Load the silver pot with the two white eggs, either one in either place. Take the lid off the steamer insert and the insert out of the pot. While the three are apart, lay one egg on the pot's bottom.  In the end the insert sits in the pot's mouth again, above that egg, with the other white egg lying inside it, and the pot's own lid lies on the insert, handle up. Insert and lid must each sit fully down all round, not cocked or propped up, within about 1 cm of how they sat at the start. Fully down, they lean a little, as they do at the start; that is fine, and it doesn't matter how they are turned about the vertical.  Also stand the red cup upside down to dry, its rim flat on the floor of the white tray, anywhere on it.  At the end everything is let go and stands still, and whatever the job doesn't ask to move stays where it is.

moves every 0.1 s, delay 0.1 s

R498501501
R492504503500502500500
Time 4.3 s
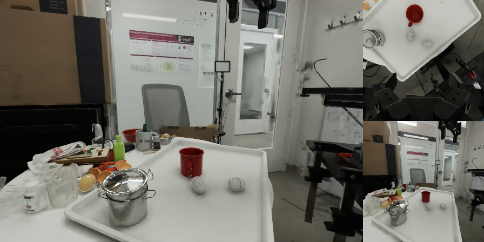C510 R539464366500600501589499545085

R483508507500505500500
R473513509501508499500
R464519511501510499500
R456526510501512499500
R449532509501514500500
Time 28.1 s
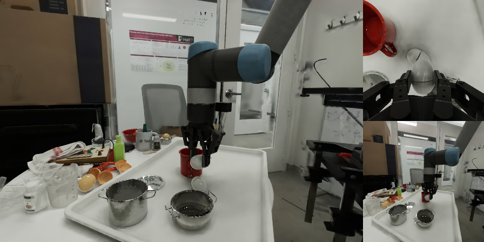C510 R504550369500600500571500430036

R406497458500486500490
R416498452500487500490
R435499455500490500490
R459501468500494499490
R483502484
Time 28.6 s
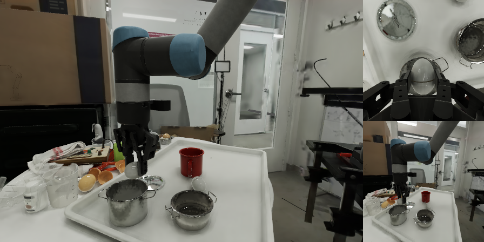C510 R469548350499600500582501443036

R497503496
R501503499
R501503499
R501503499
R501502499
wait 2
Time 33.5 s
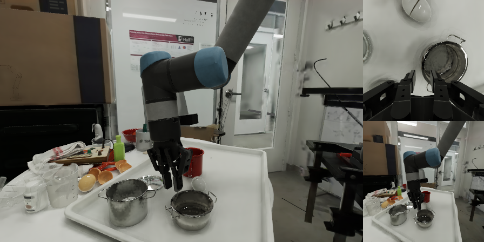C510 R498560352514598488577482438025

R500500501
hold
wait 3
R501505501
R501510500
R501514500
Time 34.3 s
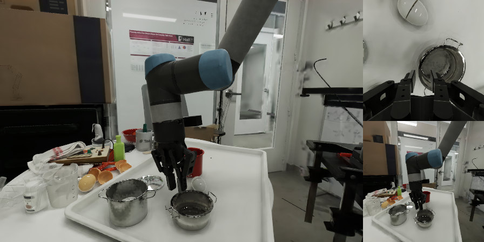C510 R498561352514598489577482438025

R502515500
R502515499
R502515499
R502513499
R502510499
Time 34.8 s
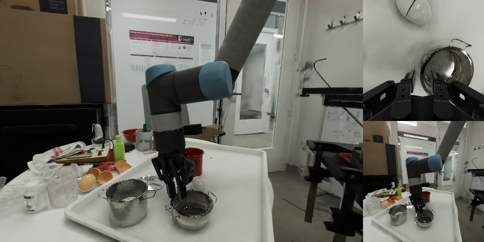C510 R498566352513598489577483438025

R502506499500499499475
R501504499500500499475
R501502499500500499477
R501502499499500499491
R502501499499499499491
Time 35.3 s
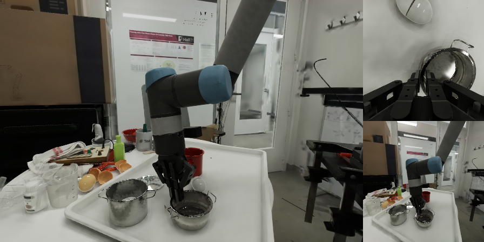C510 R498567352514598489577482438009

R501500499500500500491
R501492499
R501485499
R500478499
R500478499
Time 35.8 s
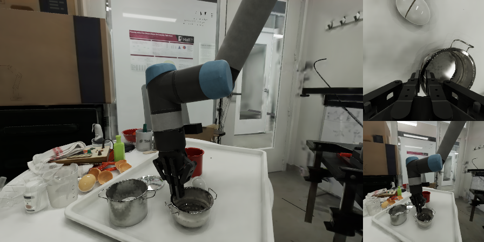C510 R498563352514598489577482438008

R490472501503500499491
R480466502506500499491
R463462503506500500491
R453463503
R465477502
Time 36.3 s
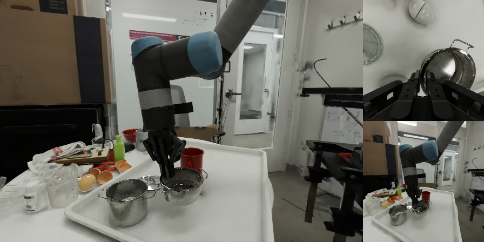C510 R490550353515599494576485437008

R485491500
hold
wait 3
R493500501
R475499504501499499491
R454498506503499498491
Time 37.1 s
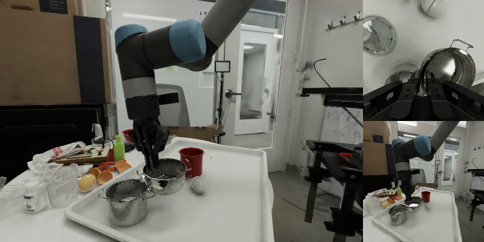C510 R482546353514599495577486437008

R442498506504500497491
R445499503503500497491
R462500501502500498491
R483501500
R497501500
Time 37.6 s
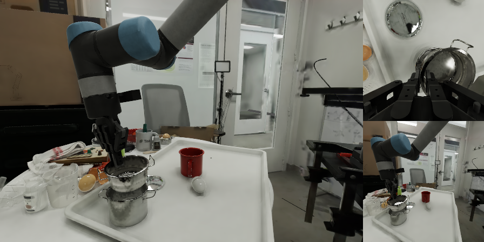C510 R460545354517598499576486437008

hold
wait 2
R500505500
R500510500
R500514500
R500514500
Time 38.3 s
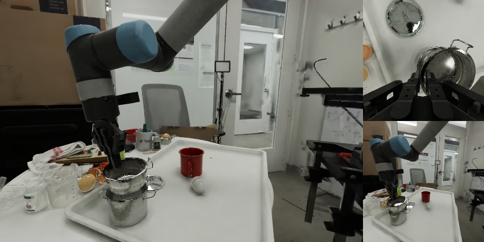C510 R460547354518598499576486437008

R500514500
R500514500
R501511500
R501508500
R501504500
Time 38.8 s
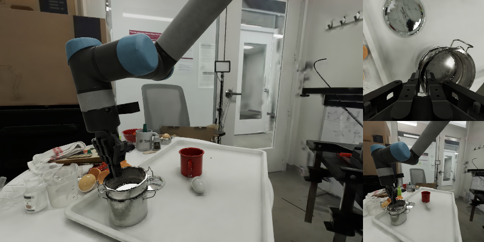C510 R460553354518598499576486437008

R500503500
R500501500500500500517
R500500500500500500517
R500500500500500500517
R500500500500500500506
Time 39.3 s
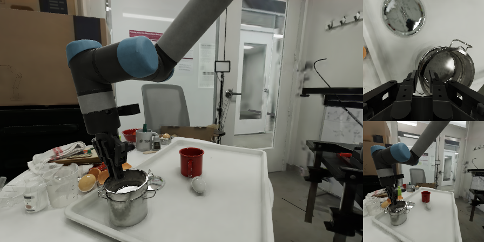C510 R460554354518598499576486437025

R500487500
R500475500
R499466501
R498465501
R508463504500492502530
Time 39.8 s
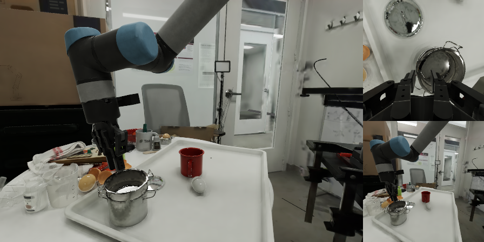C510 R460545354518598499576485437025

R517460508499483504530
R515472507499485503528
R505486504500494502515
R499497501
R499498501
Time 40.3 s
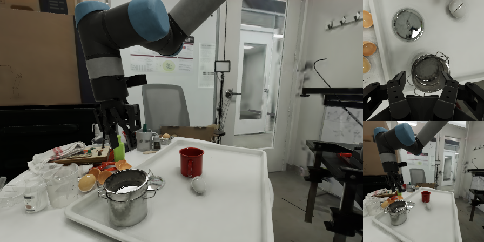C510 R465536356515599501585487449056

R500497501
R500497501
R500498501
hold
hold
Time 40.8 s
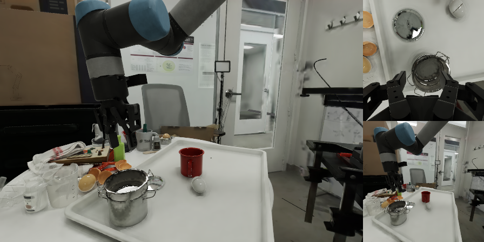C510 R465535356515599501585487449056

R501500502
R505505506499497501500
R511511511498494501500
R518518516498490502500
R524522519498488502500
R530525521497485503500
R535526522497483504500
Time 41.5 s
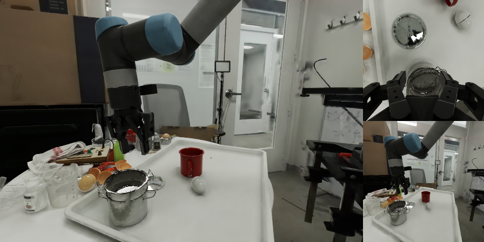C510 R472542362513599500591488461056

R540527521497482504500
R543527520498481504500
R545525517498481504500
R546523514498480505500
R546520511499481504500
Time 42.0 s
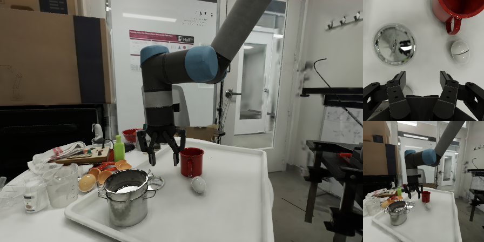C510 R492555372506600499600494493056

R544517508500482504500
R540513505500484503500
R535510502500486503500
R529507500500488502500
R522505499500491502500
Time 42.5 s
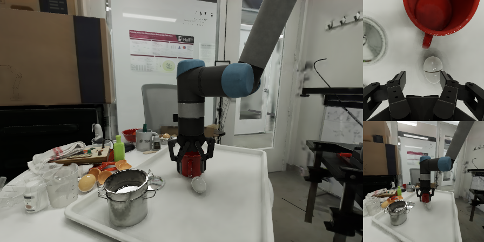C510 R509561375502600500599498516056

R513503500500494501500
R505501500
hold
hold
hold
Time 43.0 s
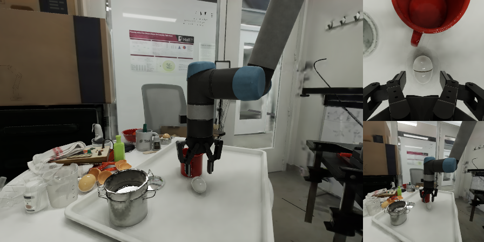C510 R513562375500600500597500523056

hold
R500506500500499500500
R500511501500498500500
R500515502500497500500
R500515502500496500500
R500516501
R500516500
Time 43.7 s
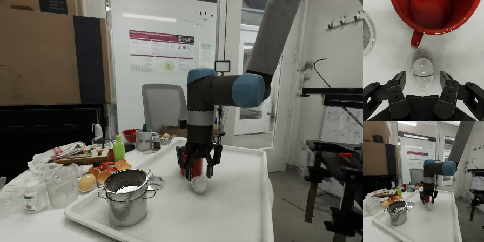C510 R513567376500600500596500527056

R500513500
R500509500
R500505500499500500460
R500503500500500500460
R500501500500500500460
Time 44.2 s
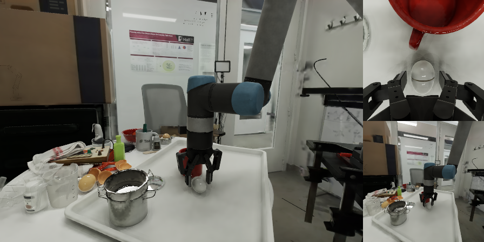C510 R513570376500600500596500527037

R500501500500500500463
R500501499499500500464
R500500500500500500464
R501490500500500500464
R501480500
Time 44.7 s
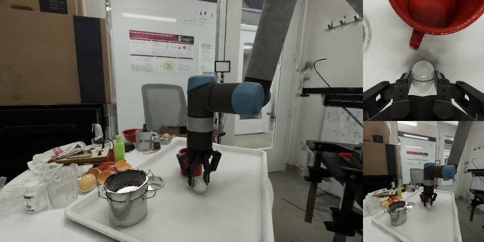C510 R513570376500600500596500527036

R492469494503508500490
R483465490507516500490
R468463480506514500490
R460464476503505500490
R454464471
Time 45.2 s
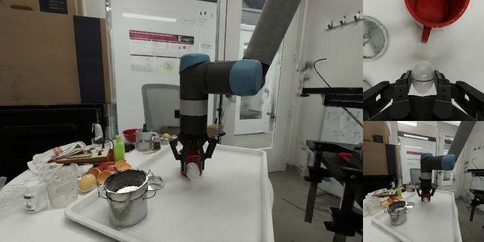C510 R506556371500600506599499514036

R455464472
R454464471
R454464471
R471477481
R488489492
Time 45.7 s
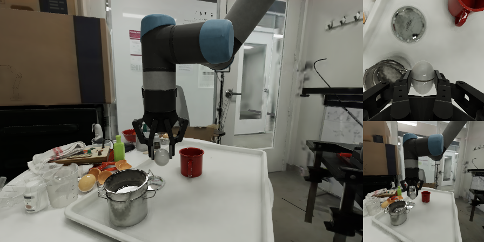C510 R485539357500600506599499514036

hold
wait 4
R488500495501502500490
R465503481502506500490
R446506467503508500490
R452508466503507500490
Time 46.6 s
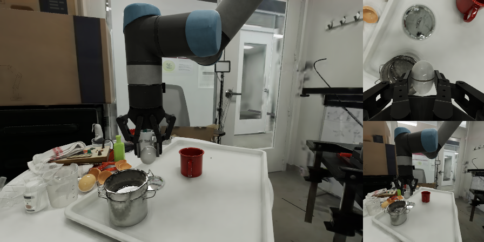C510 R474540351500600508600499508036

R475506481502504500490
R494504494
R501503499
R501503499
R501503500
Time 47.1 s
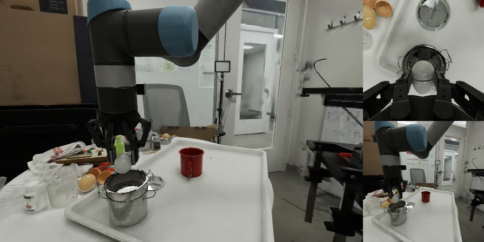C510 R468540346500599510600499505036

R501502500
hold
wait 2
R501506500
R501511501
R501515501
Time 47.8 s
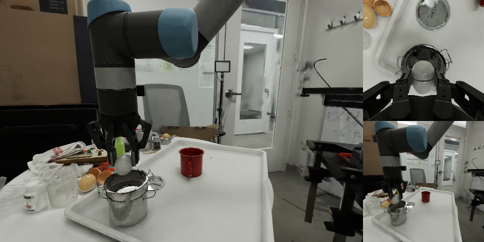C510 R468543346500600510600499505036

R501515502
R501515502
R501515502
R500515502
R500515503
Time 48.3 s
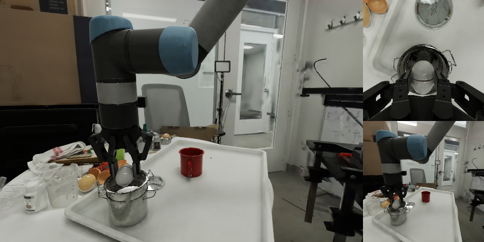C510 R468549347500600510600499505036

R500514503
R501514503
R501511502
R501509502
R500504502
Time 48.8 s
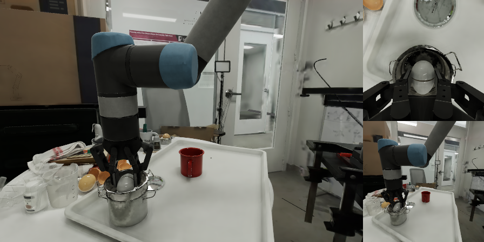C510 R468554347500600510600499505036

R500502502
R500500501500500500514
R500500501500500500506
R500500501500500500506
hold
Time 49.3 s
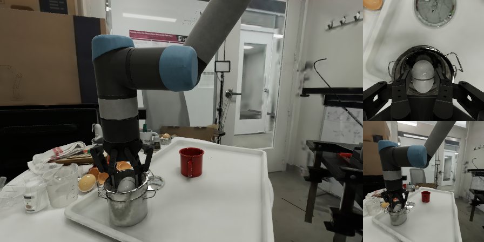C510 R468555347500600510600499505043

R500492500
R500483499
R499476498
R499474498
R500469508498508501484
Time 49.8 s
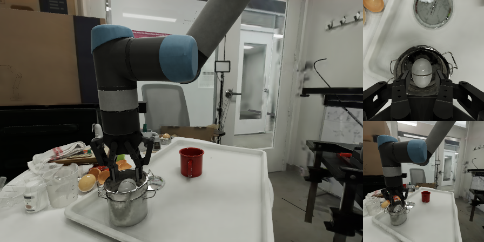C510 R469549347501600510600498505042

R502463518496516502484
R504460535495520502486
R505460545496517502500
R503474533498509501500
R500486514500504501500
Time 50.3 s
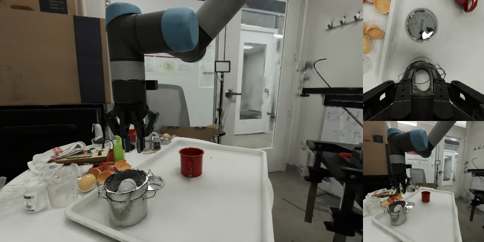C510 R471535361502600504598499481026

R498496500
R498496500
R498496499
R499497499
R499498500
